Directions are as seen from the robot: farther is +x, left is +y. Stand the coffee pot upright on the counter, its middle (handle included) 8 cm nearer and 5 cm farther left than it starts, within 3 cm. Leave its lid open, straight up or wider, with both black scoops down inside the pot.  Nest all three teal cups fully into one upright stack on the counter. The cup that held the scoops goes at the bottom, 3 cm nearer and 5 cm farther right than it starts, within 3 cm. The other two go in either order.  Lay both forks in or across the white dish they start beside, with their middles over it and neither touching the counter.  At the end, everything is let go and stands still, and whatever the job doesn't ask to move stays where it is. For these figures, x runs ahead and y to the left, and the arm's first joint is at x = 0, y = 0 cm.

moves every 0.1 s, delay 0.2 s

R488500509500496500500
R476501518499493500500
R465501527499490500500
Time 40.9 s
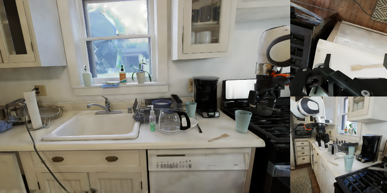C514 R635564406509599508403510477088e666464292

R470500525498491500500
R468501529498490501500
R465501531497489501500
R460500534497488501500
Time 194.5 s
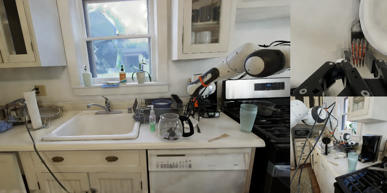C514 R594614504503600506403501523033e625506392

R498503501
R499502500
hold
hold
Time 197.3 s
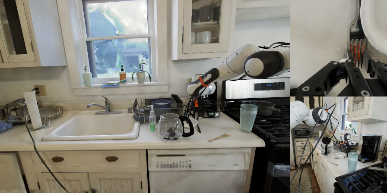C514 R595615504502600504402501521022e626506393

R515472482
R508461482
R504454483
R503464484
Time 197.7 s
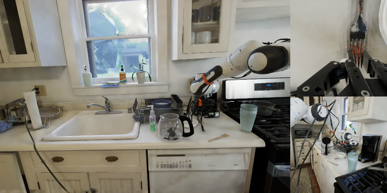C514 R600612501502600503402501522022e628502392

R503477484
R504489485
R505496487
R505498489
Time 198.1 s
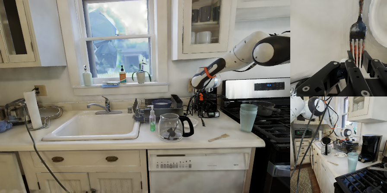C514 R600603500500600505402499522022e629495388

R504497491
R504495493
R503495496
R503497499
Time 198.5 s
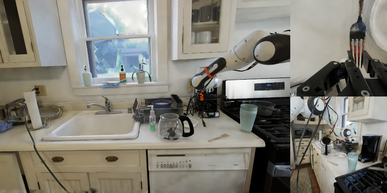C514 R600603498500600503402500522022e629494387

R502500501
R501502503
R500503504
R499502503
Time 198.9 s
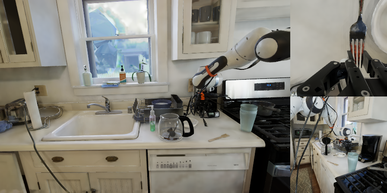C514 R601601496501600504402501521022e629492386

R499501503
R499501503
R499501502
R499501502
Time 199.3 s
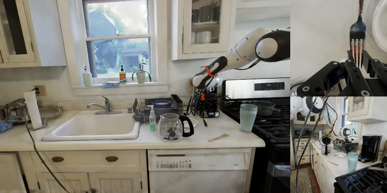C514 R601601497501600504402501521022e629492386

R499501502
R499501502
R494501505501508500490
R490501508501516500490
R485500511500522500490
R483501514500524500490
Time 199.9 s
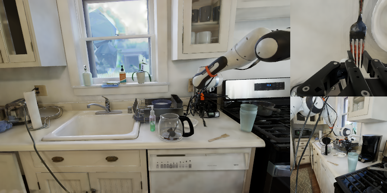C514 R601601497502600505403500525022e629492386

R482502513499525500490
R482502512498526501490
R482502512497527501490
R481501512497527502490
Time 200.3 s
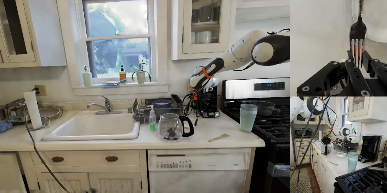C514 R596601500503600507412500548022e626495387

R482504511497524502490
R483507510497520502490
R487507506497513501490
R491509504497507501490
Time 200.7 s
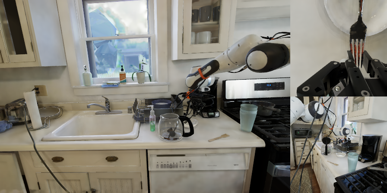C514 R592601503505600506427499569022e623500389

R493510502497504501490
R494510501496502502490
R495509499496501502490
R495509499496501502490
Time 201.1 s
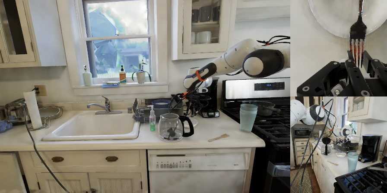C514 R590603505506600507433499574022e622505390

R496509498496501502490
R496507498496501502490
R496505497496501502490
R497503497497501503490
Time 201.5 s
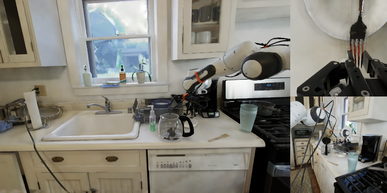C514 R590606506506600506433499574022e621507391

R497503497497501503490
R497503497497501502490
R497503497497501502490
R498502497497500502490
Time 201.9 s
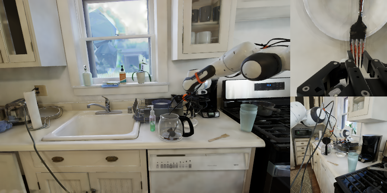C514 R590606506506600506433499575022e621507391

hold
hold
hold
hold
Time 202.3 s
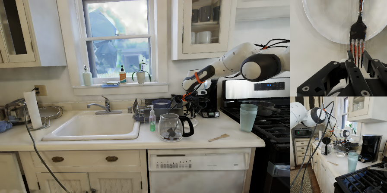C514 R589607505504600504435500576022e621508392

hold
hold
hold
hold
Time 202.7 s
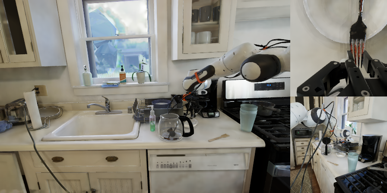C514 R589607505504600503434500575022e621508392

hold
R499500500500500500514
R500500500500500500514
R500500500500500500514
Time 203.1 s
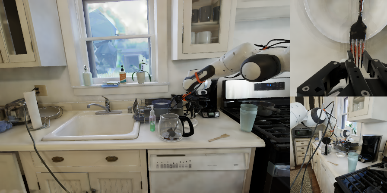C514 R589607505504600503434500575022e621508392

R500500500500500500508
hold
hold
hold
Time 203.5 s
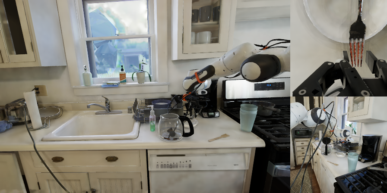C514 R589606505504600503434500575036e621508392

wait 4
R500487499
R500474498
R504471487500502500500
R509472475499504501500
R515480461498505501500
R518488449498507501500
R519493442499508501500
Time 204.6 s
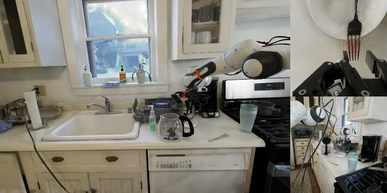C514 R590601504503600503434499575036e622504390

R519495439500509501500
R517495448501507501500
R518495448501508501500
R520494447501508501500
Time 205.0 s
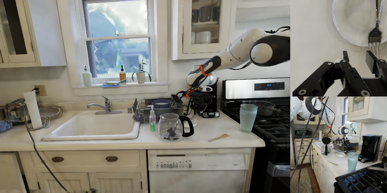C514 R593599492502600500438501578036e624493384

R520495450502508501500
R520495448502508502500
R521494445502508502500
R521494446502508502500
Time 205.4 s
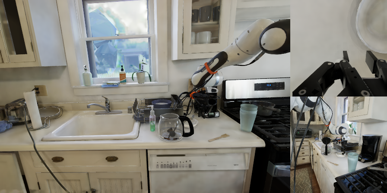C514 R597599481501600498442502582036e626484377

R521494444502509502500
R521494442502509502500
R521494442502509502500
R521495441502509502500
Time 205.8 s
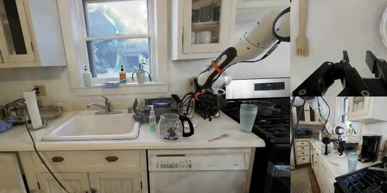C514 R601599468499600497447502585036e630476369

R521495444502508502500
R520495449502508501500
R517495456503507501500
R514501466503505501500
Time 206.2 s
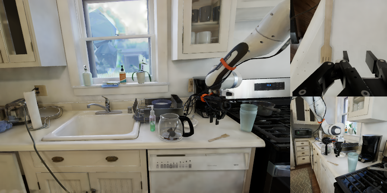C514 R606599455497600495453503588036e634469362

R511506475504504500500
R509509481503503500500
R507510485503503500500
R506509488503503500500
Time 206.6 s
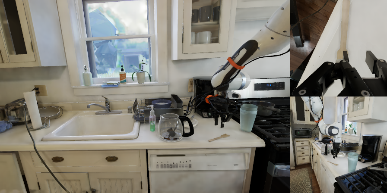C514 R609600447496600495456503590036e638466357

R504508490503503500500
R503508490503503500500
R503509491503503501500
R502508492503503501500
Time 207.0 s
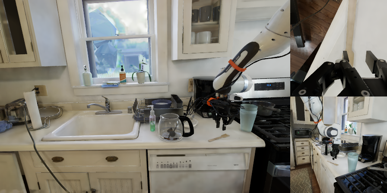C514 R610603444497600495457503590036e638466357

R502506493503503501500
R501504495503503501500
R500503496503503501500
R500502496503502501500
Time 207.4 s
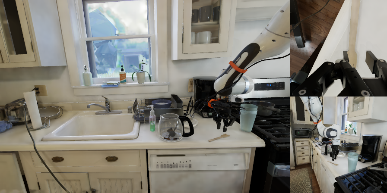C514 R611605443497600496457503590036e638466357

R500502496503502501500
R500502495
R501500496
R501497497
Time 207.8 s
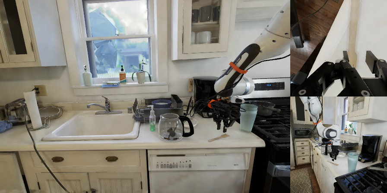C514 R610606443496600497458501591036e638466357

R501496498
R501495499
R501496499
R500498500
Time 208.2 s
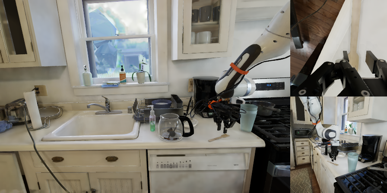C514 R610606442496600498459500591036e638465356

hold
hold
hold
hold
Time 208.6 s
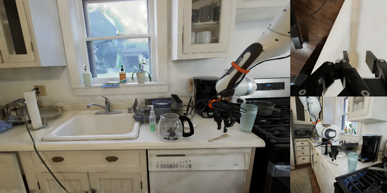C514 R610605442495600499459499591036e638465355

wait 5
R496509499
R492516498499500499500
R489520498
R489519500
R491518503
R493516506
R495514508
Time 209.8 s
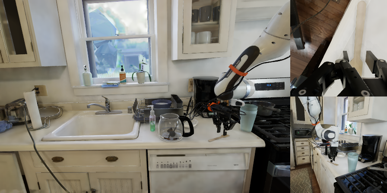C514 R609609440497600497458502591036e636466357

R495514508
R495513508
R495514508
R496512508
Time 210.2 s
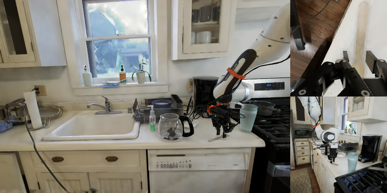C514 R608612439497600497459502591036e634467359

R496509508
R497506509
R497504509
R497503508
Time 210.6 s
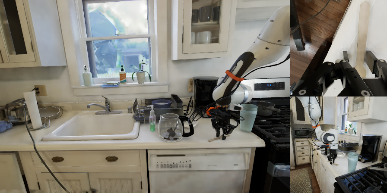C514 R608615439497600497460502591036e633468360

R497503508
R498504507
R499503505
R500502503
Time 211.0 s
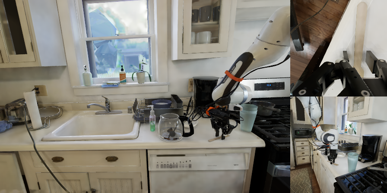C514 R607615440497600498460501591036e633469361

hold
hold
hold
hold
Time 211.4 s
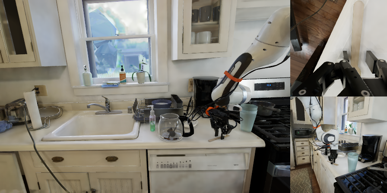C514 R607616442496600498459500591036e633469361

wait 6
R500501499500500500464
R500501499500500500464
R501501498499500500467
R501502498499500500476
R501502497499500499486
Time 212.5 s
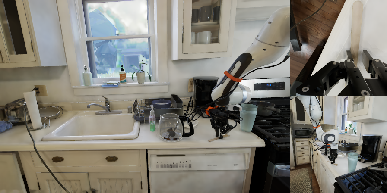C514 R607615442496600499459500591020e633469361

R502502497499500499488
R502502497499500499488
R502502497499500499488
R502502497
R502502497
R502502497
R502502497
R502502497
R502502497
R502502497
R502502497
R502502497
R502502497
R502502497
R502502497
R502502497
R502502497
R502502497
R502502497
R502502497
R498485502
R495469508
R492458523499498499490
R489449537500496500490
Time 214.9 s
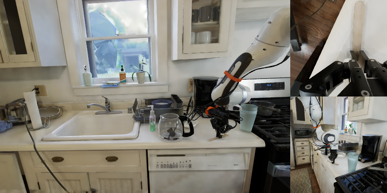C514 R607615442496600498459500591013e633469361

R490455547500493500490
R493465551500491500490
R496477552500489499490
R493486554500488498490
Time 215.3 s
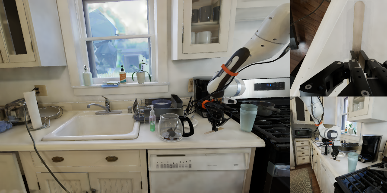C514 R603606451495600498455500589013e633470362

R487491554499488498490
R484491549499489498490
R477490546500489499490
R471488544500488499490
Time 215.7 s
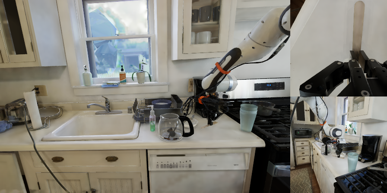C514 R601604464496600497446500584013e630474368

R476487534500490499490
R472486533500490499490
R471486532500491499490
R475485529500492499490
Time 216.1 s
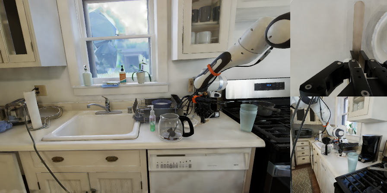C514 R594605474496600497437500578013e626482375

R477486527500492499490
R481488525500493499490
R484488523500494498490
R487488521500495498490
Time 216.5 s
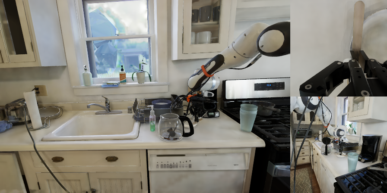C514 R585605479496600496431500573013e623487379

R492491517501496498490
R497492513501497498490
R500493510
R502492508
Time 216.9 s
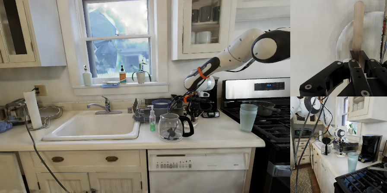C514 R581607483496600496428500570013e622492382

R502494507
R502497506
R502498506
R502498506
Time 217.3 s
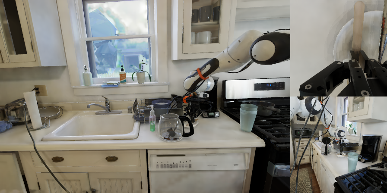C514 R581607484496600496428500570013e621493383

R502498506
R502498506
R502498506
R502498506
R502497506
R503497506
R503497506
R503498506
R503497506
R503497506
R503497506
R503497506
R503497506501499498517
R503497506501499498517
R503497506501499498517
R501494507501499499508
R499490506
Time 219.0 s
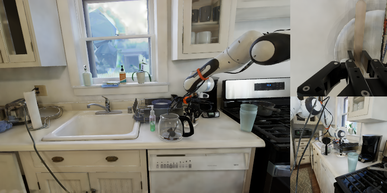C514 R581609484497600495428501569025e621494383

R498488504
R499491500
R500494497
R501497495
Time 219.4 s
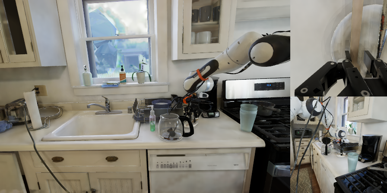C514 R581608486497600497427500569029e621495384

R501498495
R501498496
R501483496
R501468497
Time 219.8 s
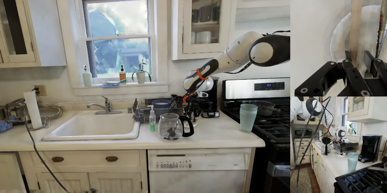C514 R581607486497600497427500568029e622495384

R509456492
R518450488
R530450481500501500511
R540453474500501499511
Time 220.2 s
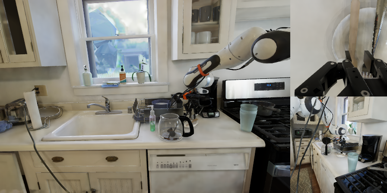C514 R582599486497600496427500568029e623491382

R533469477500501500509
R521484481
R510497486
R505504491
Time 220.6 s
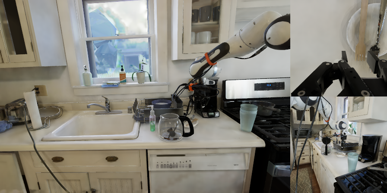C514 R590585482497600497428500569041e628482376

R502506495
R501504499
R499500502
R499498504
